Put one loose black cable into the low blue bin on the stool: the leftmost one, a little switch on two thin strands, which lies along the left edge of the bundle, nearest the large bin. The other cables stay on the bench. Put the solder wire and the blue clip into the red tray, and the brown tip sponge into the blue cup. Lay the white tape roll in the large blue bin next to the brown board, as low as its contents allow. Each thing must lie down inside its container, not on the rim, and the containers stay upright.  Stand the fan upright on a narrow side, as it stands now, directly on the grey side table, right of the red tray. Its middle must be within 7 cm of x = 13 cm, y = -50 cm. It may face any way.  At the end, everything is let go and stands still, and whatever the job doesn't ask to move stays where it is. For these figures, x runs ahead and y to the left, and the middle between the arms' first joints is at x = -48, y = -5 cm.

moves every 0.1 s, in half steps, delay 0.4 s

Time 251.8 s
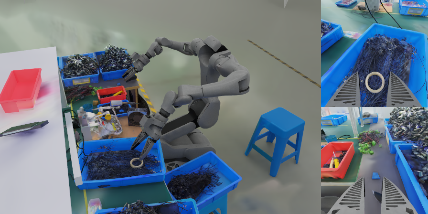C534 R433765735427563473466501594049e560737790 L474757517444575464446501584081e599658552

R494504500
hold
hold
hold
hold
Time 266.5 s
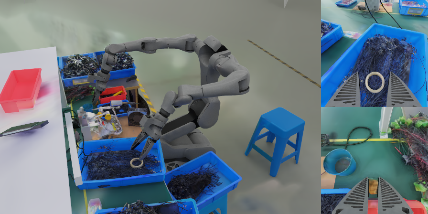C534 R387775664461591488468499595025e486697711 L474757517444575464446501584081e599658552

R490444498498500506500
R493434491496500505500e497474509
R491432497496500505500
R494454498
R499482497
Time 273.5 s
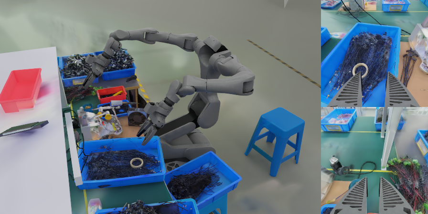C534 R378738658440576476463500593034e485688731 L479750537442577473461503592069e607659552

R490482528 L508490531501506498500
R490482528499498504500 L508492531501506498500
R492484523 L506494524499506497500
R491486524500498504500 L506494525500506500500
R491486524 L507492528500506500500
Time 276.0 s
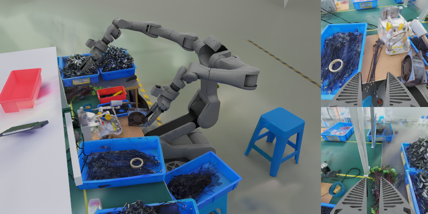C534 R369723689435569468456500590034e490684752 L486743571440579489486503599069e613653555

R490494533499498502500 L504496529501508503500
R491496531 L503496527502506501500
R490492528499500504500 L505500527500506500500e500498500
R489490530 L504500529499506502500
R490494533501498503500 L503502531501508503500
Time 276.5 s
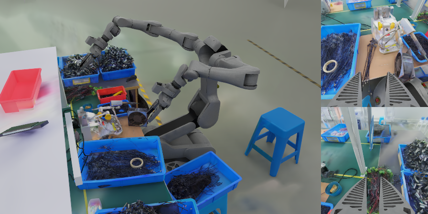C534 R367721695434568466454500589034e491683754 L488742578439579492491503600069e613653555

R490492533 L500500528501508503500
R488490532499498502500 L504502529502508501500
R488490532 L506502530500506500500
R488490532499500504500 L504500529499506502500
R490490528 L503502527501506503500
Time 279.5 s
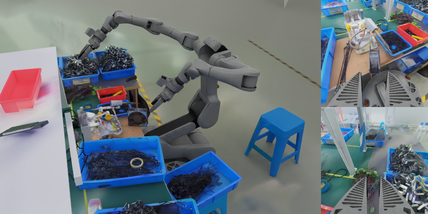C534 R360715720433564462451500587034e493680758 L491743603436576507512501599069e613655554

hold
L493508502
L485518501
L484526503
L484528503501498498500
L482528502
L489522500
L490522498500498500500
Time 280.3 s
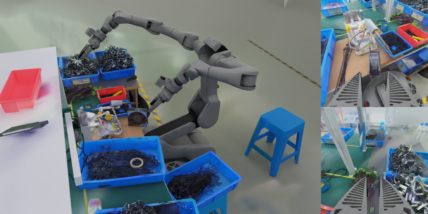C534 R360715720433564462450499587034e493680758 L489745604435576507512501599069e611653555

L483522500
L482526502
L487526501
L487524500
L483524500
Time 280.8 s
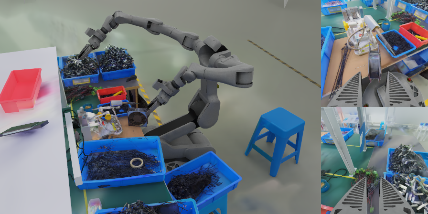C534 R360715720433564462450499587034e493680758 L485750604435576507511501599069e604651555

L481526499
L489520500
L494518500
L489516500
L492512499501498498460
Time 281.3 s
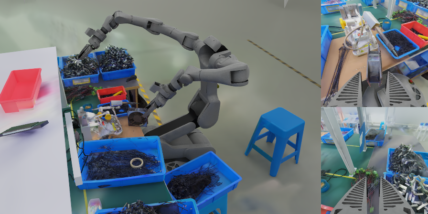C534 R360715720433564462450499587034e493680758 L480755605435575507511501599069e597649556

L498506499499498497460
L501502498500498500460
L501502498500500500460e502508494
L501502498500500500460
L506502496
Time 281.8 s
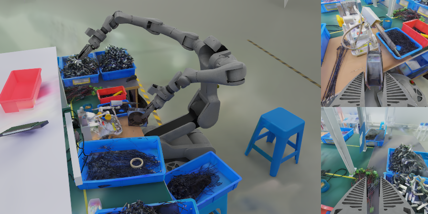C534 R360715720433564462450499587034e493680758 L478758605435576507511501599051e592648556

L508500495
L510498497
L510498497
L516494497
L520490497
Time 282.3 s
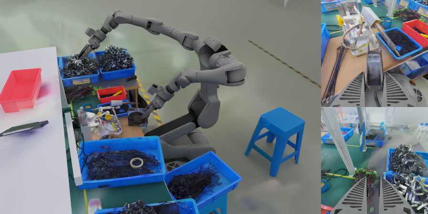C534 R360715720433564462450499587034e493680758 L478758605435576506510500599051e592649556

L520488497
L510488497
L510488497
L512490496
L513488499
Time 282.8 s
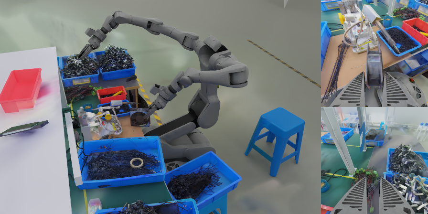C534 R360715720433564462450499587034e493680758 L482758604436576506510500599051e597651555

L511488498
L509490499
L507480498
L507472498
L509468499
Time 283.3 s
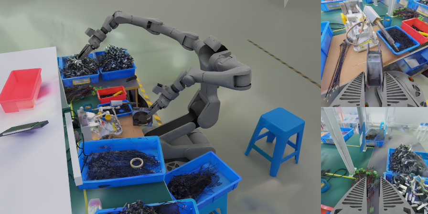C534 R360715720433564462450499587034e493680758 L486756604436576506510501599051e602653554

L509468499
L504480500
L500490500
hold
hold
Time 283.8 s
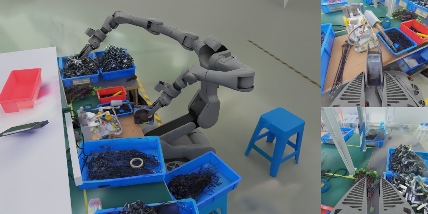C534 R360715720433564462450499587034e493680758 L488751603436576506510501599051e607655554

hold
L511498506500498496490
L522494510500496494490
L523490513500498494490
L520488514500498496490
L521488512498498495490
L522488515498498493490e498460518
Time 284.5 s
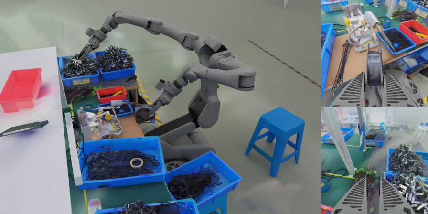C534 R360715720433564462450499587034e493680758 L490750604437578506509500600051e608654554

L514488509e498462518
L508488512
L509488521499502502490
L513488524499504502490
L513488524499504502490
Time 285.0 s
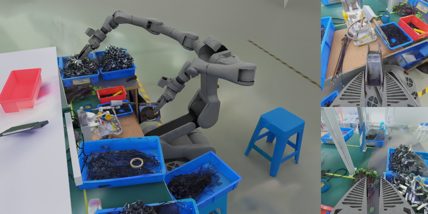C534 R360715720433564462450499587034e493680758 L497748607442582504507500600051e608648557

L512488526499504502490
L512488526501506503490
L513488524
L514490525499504502490e511484510
L507490526499504502490e500472517
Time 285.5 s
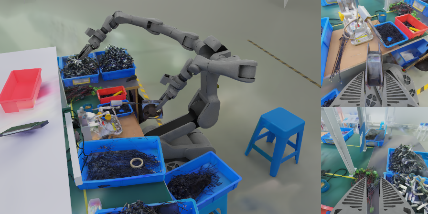C534 R360715720433564462450499587034e493680758 L501746612443582505510501600051e610645559

L500490528499504502490
L497490531501504503490
L499494532502504501490
L499494532500504500490
L497494531500504500490
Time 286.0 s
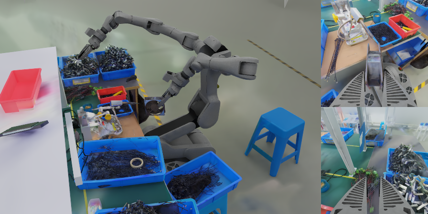C534 R360715720433564462450499587034e493680758 L504744618442581507514501599051e611642560

L499498532500504500490
L500496530502504501490
L496496528
L490496528502504501490
L487498529
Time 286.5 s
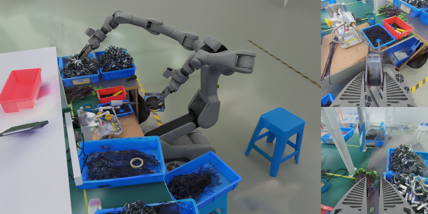C534 R360715720433564462450499587034e493680758 L503742626442581509517501599051e607636564

L487496529500502500490e471472528
L487496529
L485496529499502502490
L485496529
L488496527502504501490
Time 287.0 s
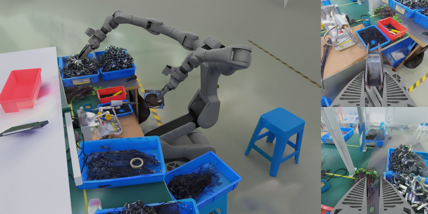C534 R360715720433564462450499587034e493680758 L502741633442580512520500598051e602631568

L486496527
L481496527
L481496529
L483498528500502500490
L483496528e469500508
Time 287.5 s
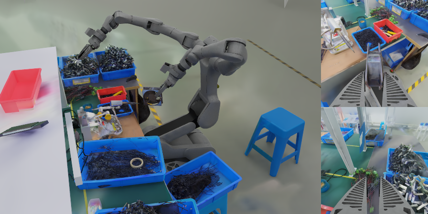C534 R360715720433564462450499587034e493680758 L499740639442580513522501597051e596626574

L481496527502502501490e468502505
L481500527
L483498528502502501490
L481496529
L481496527
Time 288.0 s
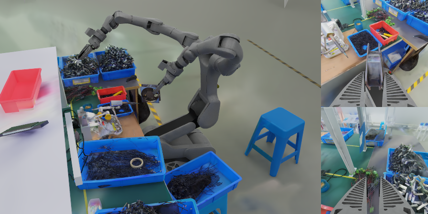C534 R360715720433564462450499587034e493680758 L495739646442580513524501597051e590623579

L479494528500502500490e469504508
L479496528e468508505
L484502526500502500490
L487502525
L480496527
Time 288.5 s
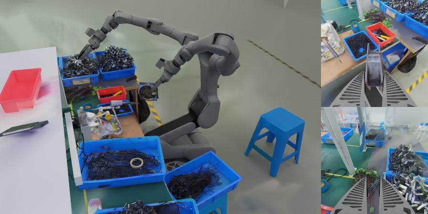C534 R360715720433564462450499587034e493680758 L491738652441580515525501597051e583622583

L480494527502502501490
L480494527e472508507
L481496529e470510506
L484500526
L484500526500502500490
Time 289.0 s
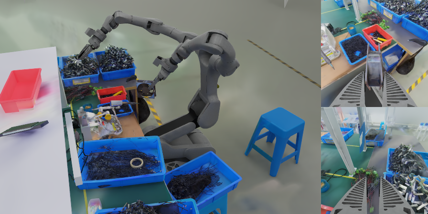C534 R360715720433564462450499587034e493680758 L487738658442580515527501596051e577622586

L481496527
L481496529
L483496530502502501490e473510509
L481496529e475512506
L481498527500504500490
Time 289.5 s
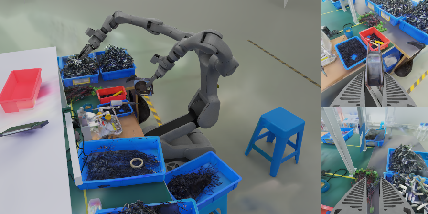C534 R360715720433564462450499587034e493680758 L483737664442580516528501596051e571623589

L482498525
L483496528
L483496530
L483498530e477510511
L483498528500504500490e476512508
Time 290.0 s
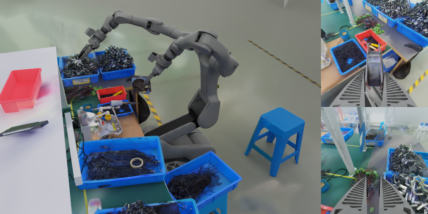C534 R360715720433564462450499587034e493680758 L479736670442579517529501596051e566624593

L484500526
L483496528
L483496530
L484498531502502501490
L484498531e479512511
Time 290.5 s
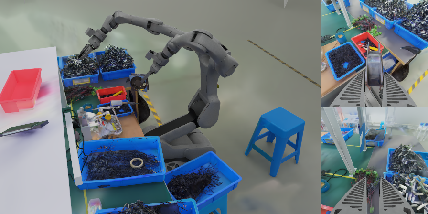C534 R360715720433564462450499587034e493680758 L475736676442580518530501595051e561625597

L484496531502504501490e479514511
L481498527
L483496528
L483494530
L484496531500504500490
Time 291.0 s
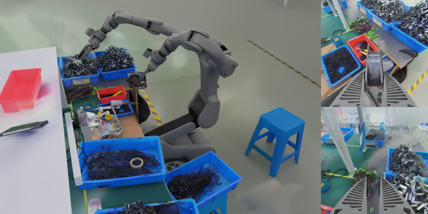C534 R360715720433564462450499587034e493680758 L471735683442579519532501595051e557626602

L484498531
L484498531e478516513
L483496530e479516511
L481498527500504500490
L481498527
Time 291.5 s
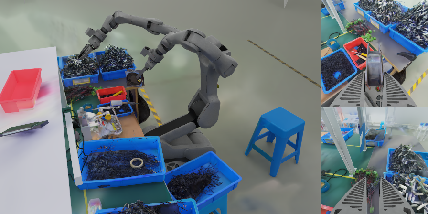C534 R360715720433564462450499587034e493680758 L466734689442579519533501594051e554628606

L483496530
L483496530
L484496531502504501490
L484498531e483516513
L481498529
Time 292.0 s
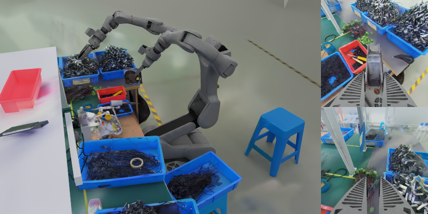C534 R360715720433564462450499587034e493680758 L462734695442579520535501594051e550631611

L480500527
L481500527500504500490
L481498527
L481498527
L481498529501504503490e484520515
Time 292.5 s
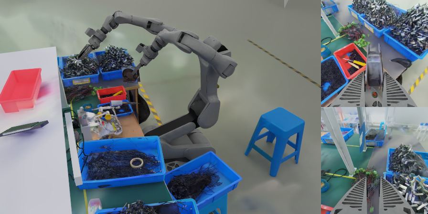C534 R360715720433564462450499587034e493680758 L458734701442579521536501593051e546633616

L483498530e483522513
L482504525500504500490
L478504524
L478504524500504500490
L478506524
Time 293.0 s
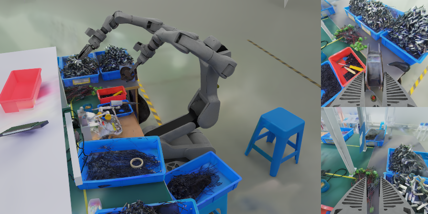C534 R360715720433564462450499587034e493680758 L453733707442578523538501592051e544636621

L479506522502504501490e483526513
L477506521e481528510
L479508522500504500490
L481508523
L480510520502506501490
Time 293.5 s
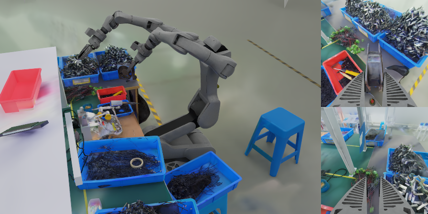C534 R360715720433564462450499587034e493680758 L448734712443578524540501591051e541640626

L476516513e485526507
L476518506500504500490
L478518513500506500490
L478518513
L476520508500504500490e486528510
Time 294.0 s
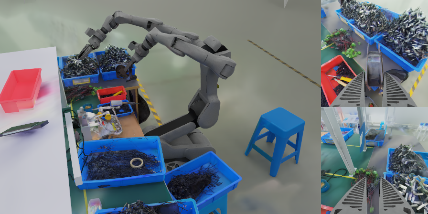C534 R360715720433564462450499587034e493680758 L442736717443578527544501590051e538645631

L477518511502506501490e485530507
L481518510
L483520506502504501490
L480522503
L480524503500504500490
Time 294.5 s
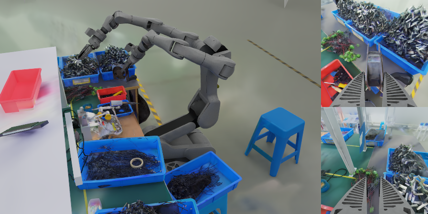C534 R360715720433564462450499587034e493680758 L436740719444577529547501588051e536651634

L480524503500506500490
L480524503e488530504
L478524502502504501490e488532504
L483530505503504499490
L487520500
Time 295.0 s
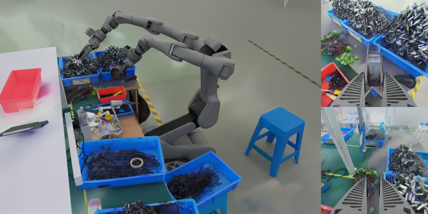C534 R360715720433564462450499587034e493680758 L431744721444577532550501586051e534656637

L490518503
L490526503500502500490
L490530505
L492528505e491528501
L494520504e491524495
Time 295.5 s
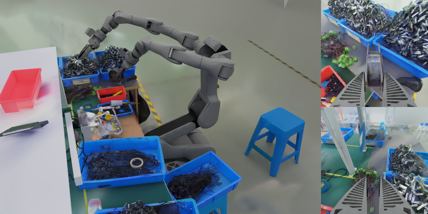C534 R360715720433564462450499587034e493680758 L427749721445576534553500585051e532661639

L502520501
L501514498
L500512500
L500510500
L501506498
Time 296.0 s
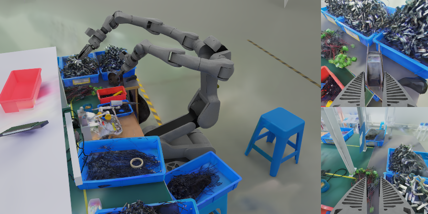C534 R360715720433564462450499587034e493680758 L425755722445576535554501584051e531666641

L501504498500500500522
L501504498500500500522
L501504498500500500521
L498504499500500500505
hold
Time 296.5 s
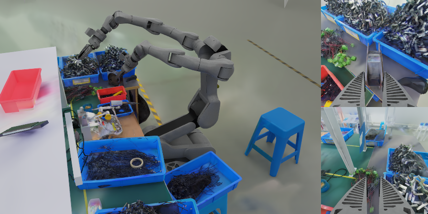C534 R360715720433564462450499587034e493680758 L425756722445576535554500584051e531667640

hold
hold
L508492496
L514480492
L508476495
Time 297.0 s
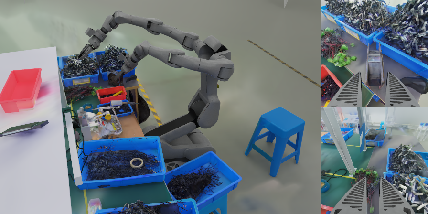C534 R360715720433564462450499587034e493680758 L425756722445576535554500584071e531667640

L507476494
L511472493
L508476495e495496473
L507474492e495498473
L515482488
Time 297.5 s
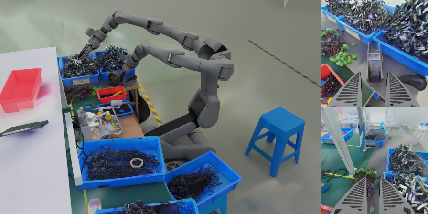C534 R360715720433564462450499587034e493680758 L427754721445576534554501584071e530665636

L517478489
L516474491
L512476492
L512474492
L515472493
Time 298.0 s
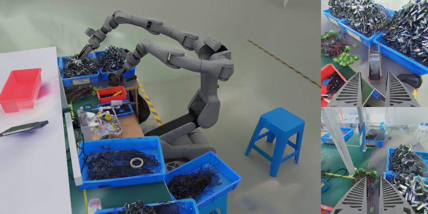C534 R360715720433564462450499587034e493680758 L429749719445576535554501584071e529663630

L516470491
L514472490
L512476492
L508486496e498502489
L504494500e498506493
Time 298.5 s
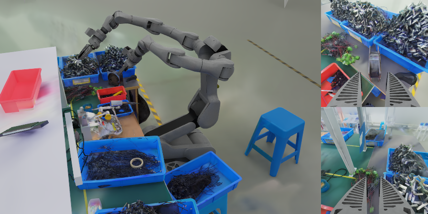C534 R360715720433564462450499587034e493680758 L432743717445576535554500584071e530660626

L503504497
hold
hold
hold
hold
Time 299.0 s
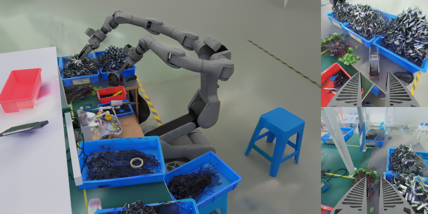C534 R360715720433564462450499587034e493680758 L434739716445576535554500584071e530659623

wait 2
L505496491497506501500
L509494480496512500500
L512490473494514498500
L511490470494512498500
L506492479496508500500
L506492479496510500500
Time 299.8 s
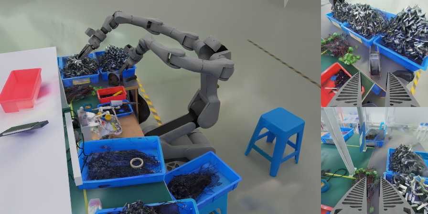C534 R360715720433564462450499587034e493680758 L435739715446576535556501583071e530659622

L511492476496512500500
L511492470496512500500
L512492473496514499500
L508492479496510499500
L508492479496510499500
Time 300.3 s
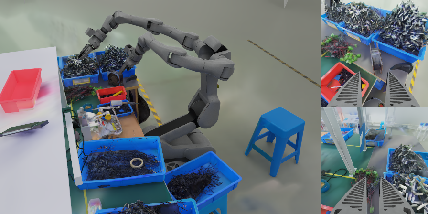C534 R360715720433564462450499587034e493680758 L437738709450578537564504576071e531656617

L509492476496512500500
L511492470494512500500
L513492471494512500500
L508494477496508499500
L509496476496508499500
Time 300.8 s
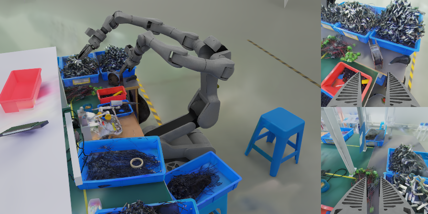C534 R360715720433564462450499587034e493680758 L440736703455580540572506569071e533653613

L510496472494512500500
L511496470494514500500
L513494471494512500500
L508494477496508499500e514478497
L508494477496508499500e514478497
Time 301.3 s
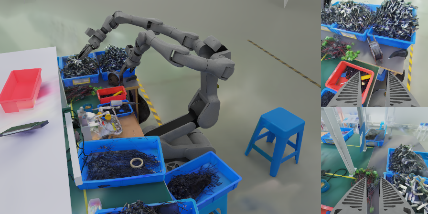C534 R360715720433564462450499587034e493680758 L442735697459582541578509561071e535650609

L506488479497510503500
L507490475495512502500
L510494474496512500500
L507492481497510501500
L507494481497510501500
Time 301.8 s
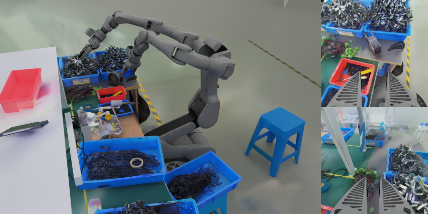C534 R360715720433564462450499587034e493680758 L445734691464584541584510553071e537646607

L508494477497510501500
L510494474496512500500
L510492474495512502500
L508492477497512503500
L508494477497510501500
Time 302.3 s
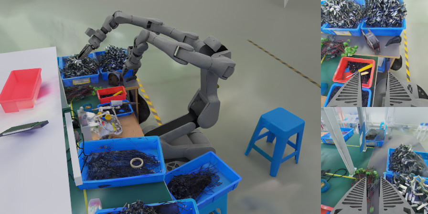C534 R360715720433564462450499587034e493680758 L448733685467585541589513545071e540644604

L510496474496510500500
L512494474495512502500
L512494474495512502500
L509494476497510501500
L509496476497510501500
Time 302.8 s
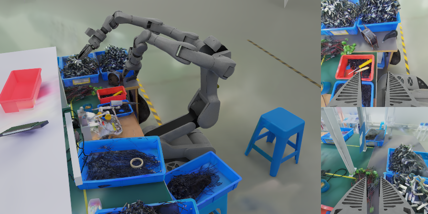C534 R360715720433564462450499587034e493680758 L450733678471587540592515536071e542642600

L510496474497512503500
L512496474495512502500
L512496474495512502500
L512496474495512502500e508502479
L509496482497508501500e505504481
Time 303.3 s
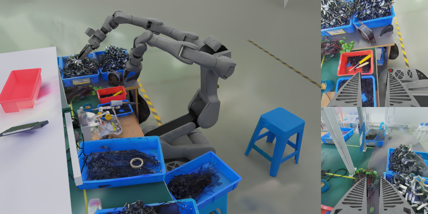C534 R360715720433564462450499587034e493680758 L453732671473588539595517526071e545640596

L510498484500508500500
L512500479497510501500
L512502473496510500500
L512498473495510502500
L512498473497512503500
